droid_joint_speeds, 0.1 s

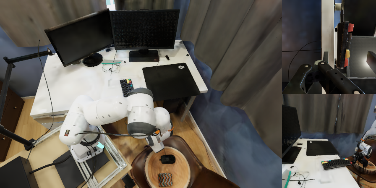R joints -47 55 7 -123 58 93 -86, 359 13 17, 19 98 0, 0 0 100, 69. Camera 26 -446 1039, 37 44 -81, 77 -64 0

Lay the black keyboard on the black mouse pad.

[0.04, -0.01, 0.06, -0.06, 0.07, 0.07, -0.02, 0.23]
